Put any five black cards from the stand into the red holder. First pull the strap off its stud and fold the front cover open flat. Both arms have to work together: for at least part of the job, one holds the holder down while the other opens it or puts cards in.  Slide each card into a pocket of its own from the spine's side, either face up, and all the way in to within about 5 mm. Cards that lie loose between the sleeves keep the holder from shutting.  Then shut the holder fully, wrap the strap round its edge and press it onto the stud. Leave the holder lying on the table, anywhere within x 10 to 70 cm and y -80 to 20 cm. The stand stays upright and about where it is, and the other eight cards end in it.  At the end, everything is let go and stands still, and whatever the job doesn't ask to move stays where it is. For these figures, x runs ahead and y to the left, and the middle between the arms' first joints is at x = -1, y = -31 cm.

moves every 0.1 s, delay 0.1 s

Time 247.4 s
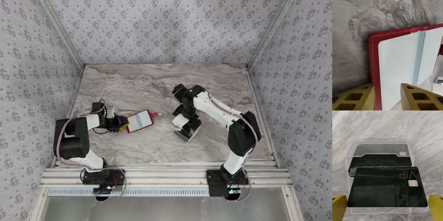C560 R527709352494600497427497568084 L449733361566570527565429526024

R470491510488507510500 L496508497498500503500
R462506508483509511500 L496508497498500503500
R468514503483509509500 L496508497498500503500
R465514504484510510500 L496508497498500503500
R461513506485511511500 L496508497498500503500
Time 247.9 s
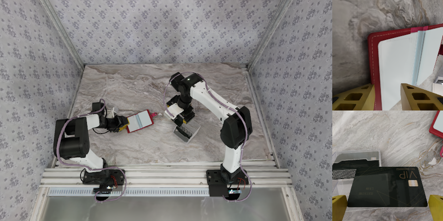C560 R516702358479597490432493573084 L449733361566570527565429526024

R457513510485511512500 L497508497498500503500
R454517511485511512500 L497508497498500503500
R452520511485511512500 L496508497498500503500
R450520512486511513500 L496508497498500503500
R447522514487511514500 L496508497498500503500
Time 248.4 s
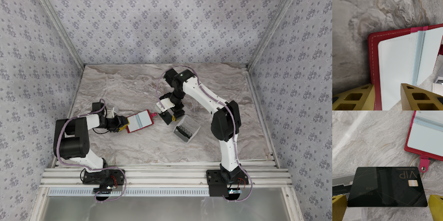C560 R504704363466592482441494581084 L449733361566570527565429526024

R444524513487511515500 L496508497498500503500
R445524512487510515500 L496508497498500503500
R446528512487511516500 L497508496498500503500
R449530513487511517500 L497508497498500503500
R454529511488510516500 L496508497498500503500
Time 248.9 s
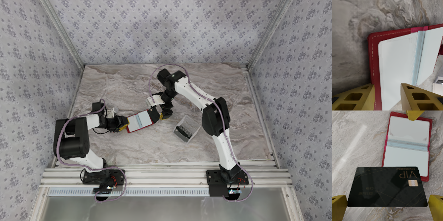C560 R488710368450583477452496588084 L449733361566570527565429526024

R462532508489508513500 L496508497498500503500
R469535504490506511500 L496508497498500503500
R475538501491504508500 L496508496498500503500
R479538499492503507500 L496508496498500503500
R481536499493502506500 L496508496498500503500
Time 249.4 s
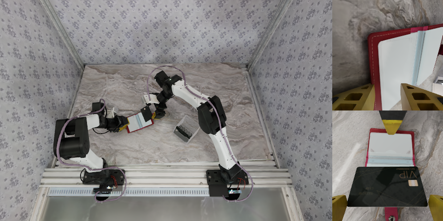C560 R479716372438575476462497592084 L449733361566570527565428526024

R483532498493502505500 L497508496498500503500
R485529497494501504500 L497508496498500503500
R487528495494501503500 L497508496498500503500
R487528493494500502500 L496508497498500503500
R487527492494500502500 L496508497498500503500
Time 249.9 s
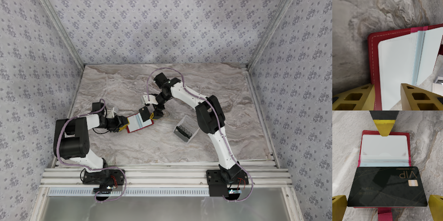C560 R477718373435572477464497593084 L449733361566570527565428526024

R486527491494499501500 L496508497498500503500
R487527491494499501500 L496508497498500503500
R487528491494499501500 L496508496498500503500
R489525493495500501500 L496508497498500503500
R490523494495500502500 L497508496498500503500
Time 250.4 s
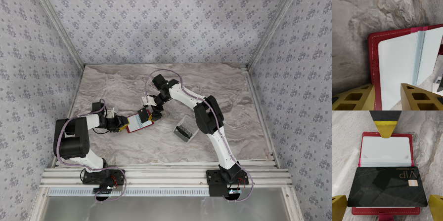C560 R475720372435572476463498593084 L449733361566570527565428526024

R491522495495500502500 L497508496498500503500
R492523494495500501500 L496508496498500503500
R493523494495500501500 L496508497498500503500
R493523494495499501500 L496508497498500503500
R494521494495499501500 L497508496498500503500
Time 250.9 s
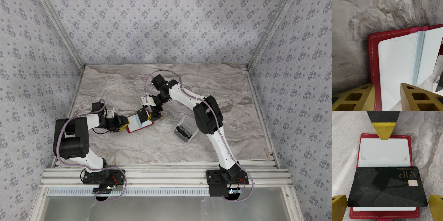C560 R474721372434571476464498593084 L449733361566570527565428526024

R496514496497500501500 L496508496498500503500
R498505498 L496508496498500503500
R498497501 L496508497498500503500
R498495502 L497508496498500503500
R499496501 L496508496498500503500
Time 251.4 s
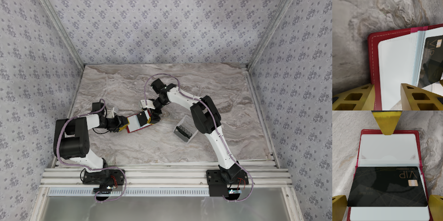C560 R473727370434570473464502593084 L449733361566570527565428526024

R500496501 L496508496498500503500
R500496501 L496508496498500503500
R500496501 L497508496498500503500
R500496501 L497508496498500503500
R500497501 L496508496498500503500
R500497501 L496508496498500503500
R500496501 L496508496498500503500
R498498501 L497508496498500503500
R495499501 L497508496498500503500
R494500500 L496508496498500503500
R492502499 L496508497498500503500
R494505499 L496508496498500503500
R495507501 L497508496498500503500
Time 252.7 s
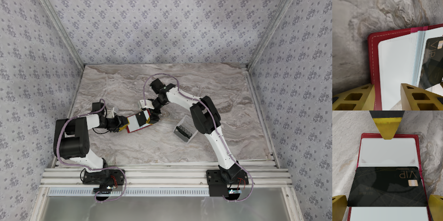C560 R471726369434570473463501593084 L449733361566570527565428526024

R496508503 L496508496498500503500
R497509504 L496508497498500503500
R497510503 L496508496498500503500
R498510503 L497508496498500503500
R498510502 L497508496498500503500
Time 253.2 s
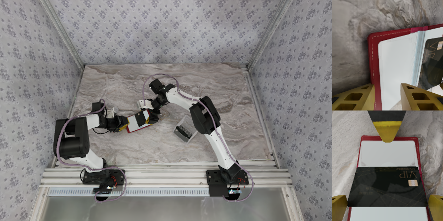C560 R471726370433569473463500593084 L449733361566570527565428526024

R499510502 L496508496498500503500
R499510502 L496508496498500504500
R499510502 L496508496498500504500
R499510502 L496508496498500503500
R500508501 L496508496498500503500
R500504501 L496508496498500503500
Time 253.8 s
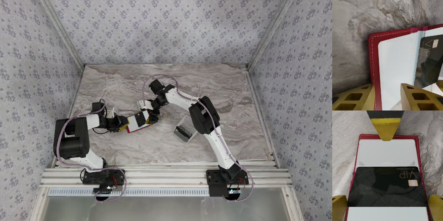C560 R470728370433569473463501593084 L449733361566570527565428526024

L497508496498500503500
L497508496498500503500
L496508496498500503500
L496508497498500503500
R500501500 L496508497498500503500
R499502499 L497508496498500503500
R498502499 L497508496498500504500
R497503498 L496508496498500504500
R496503498 L496508497498500503500
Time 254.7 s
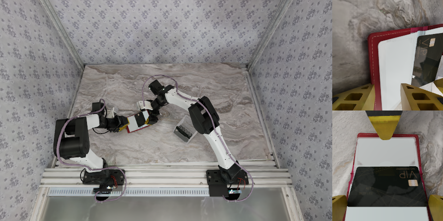C560 R470728370433570474464501593084 L449733361566570527565428526023

R495504497 L496508496498500503500
R494504497 L496508496498500503500
R493505496 L496508496498500503500
R491505495 L497508496498500503500
R490505495 L497508496498500503500
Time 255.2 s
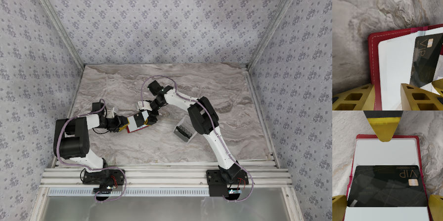C560 R468729369433570474464501593084 L449733361566570527565428526023

R491504496500500499500 L497508496498500503500
R492503497 L496508496498500504500
R494501499 L496508496498500504500
R495501499 L496508496498500504500
R495501499 L496508496498500504500
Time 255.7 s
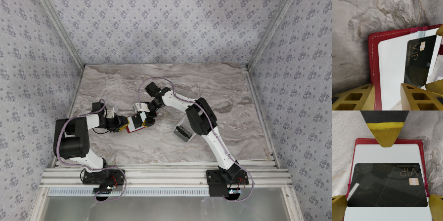C560 R466730368434571474464501593084 L449733361566570527565428526023

R496501500 L496508496498500504500
R497501500 L496508496498500504500
L496508496498500504500
L496508496498500504500
L496508496498500504500
L496508496498500504500
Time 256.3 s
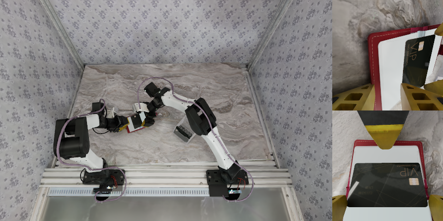C560 R465730368434571474464501593084 L449733361566570527565428526023

L496508496498500504500
L496508496498500504500
L496508496498500504500
L496508496498500504500
L496508496498500504500
L496508496498500504500
L496508496498500504500
R499501499 L496508496498500504500
R498502498 L496508496498500504500
R497502498 L496508496498500504500
R496502498 L496508496498500504500
R495502497 L496508496498500504500
R494502497 L496508496498500504500
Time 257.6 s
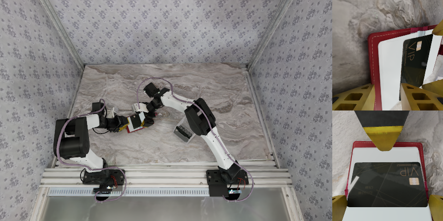C560 R464731368434571474464501593084 L449733361566570527565428526023

R494502497 L496508496498500504500
R493502497 L496508496498500504500
R492501498 L496508496498500503500
R492500498 L496508496498500504500
R493499499 L496508496498500504500
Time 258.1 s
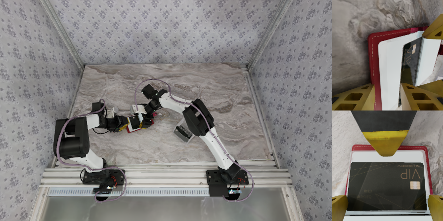C560 R461733366435571473464502593082 L449733361566570527565428526023

R495499500 L496508496498500503500
R495500500 L496508496498500503500
R496500500 L496508496498500503500
R497500500 L497508496498500503500
L497508496498500503500
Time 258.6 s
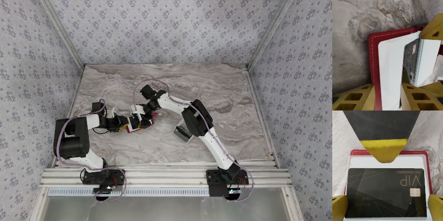C560 R460733366434571473464502593082 L449733361566570527565428526023

L496508496498500503500
L496508496498500503500
L496508496498500503500
L497508496498500503500
L497508496498500503500
L497508496498500503500
L496508496498500503500
L496508496498500503500
L496508496498500503500
L497508496498500503500
R500498500501500500514 L497508496497500503500
R500497500502500500511 L497508496497500503500
R503496502503500499507 L496508496497500503500
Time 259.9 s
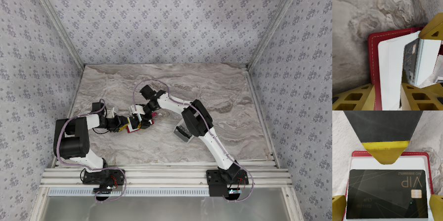C560 R460732365435570472464503593088 L449733361566570527565428526023

R505496505505500497500 L496508496497500503500
R505495505505500497500 L496508496497500503500
R508496506505500497500 L496508496497500503500
R510496507504500497500 L497508496497500503500
R513496508504500497500 L497508496497500503500
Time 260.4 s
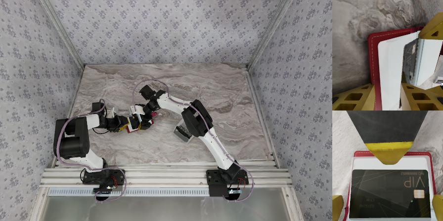C560 R460732365435571472463503593092 L449733361566570527565428526023

R513496508504500497500 L496508496497500503500
R512496507504501497500 L496508496497500503500
R511496506503501497500 L496508496497500503500
R511496505503501497500 L497508496497500503500
R511496505503501497500 L497508496497500503500
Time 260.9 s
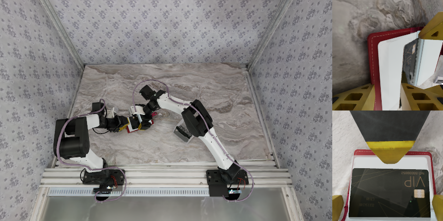C560 R460733365436572473462502593092 L449733361566570527565428526023

R511495505503501497500 L496508496497500503500
R510496505502501497500 L496508496497500503500
R509495503 L496508496497500503500
R507494500 L496508496497500503500
R505493500 L497508496497500503500
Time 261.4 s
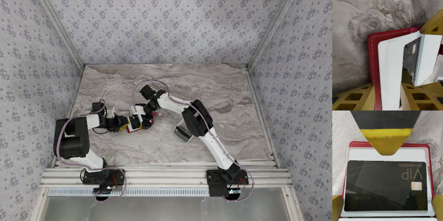C560 R462734366438575476463500593092 L449733361566570527565428526023

R502492499 L497508496497500503500
R500493498 L496508496497500504500
R498494496 L496508496497500504500
R496496495 L496508496497500503500
R496497495 L496508496497500503500
